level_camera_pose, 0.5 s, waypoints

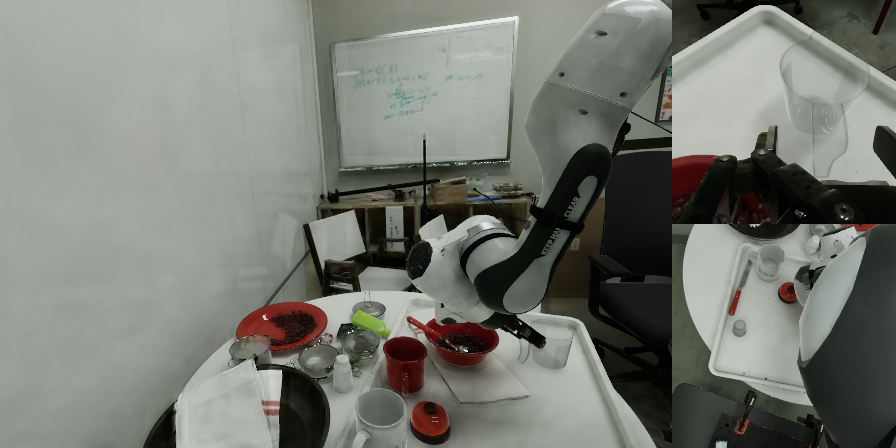R 374 423 627, 72 65 26, 33 1 -94, 71. Camera 518, -2 24 97, 100 7 0
R593606407572565526533501406071

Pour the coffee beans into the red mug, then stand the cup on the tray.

R585588403573564525532501405083
